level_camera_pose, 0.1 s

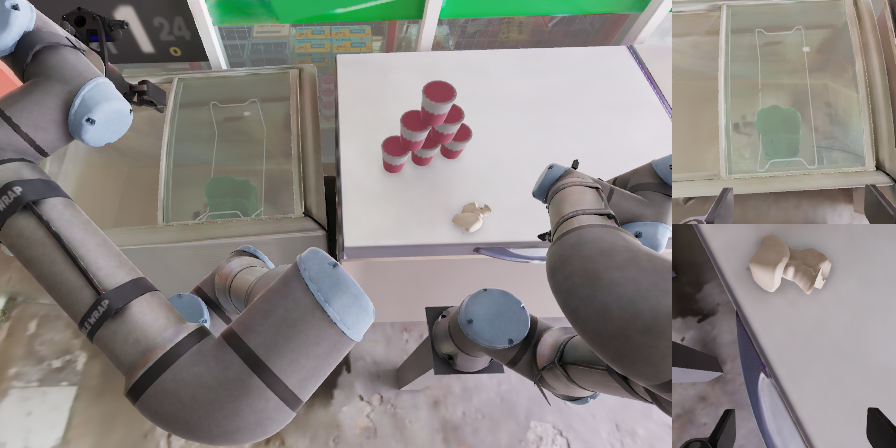R 508 832 448, -27 94 19, 45 -5 89, 88. L -395 526 547, -1 89 46, 100 0 2, 88. Camera 938, -2 88 48, 100 2 0
R627708362473594519545495589088 L401632387499589546600500502088

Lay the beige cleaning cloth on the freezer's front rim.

R637706344482592535584495555088
